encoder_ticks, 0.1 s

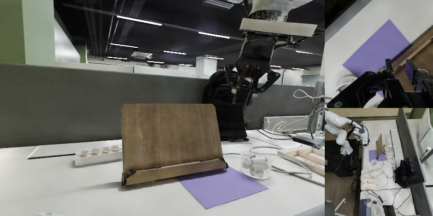R joints -9 -29 -9 -156 10 128 18, 362 -74 290, 7 19 -98, 66 73 18, 28. Camera 40 293 311, 92 -38 -11, -38 -92 4
1941,1723,1950,271,2162,3507,2258,28

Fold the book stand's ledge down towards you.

1955,1831,2060,231,2246,3744,2543,0
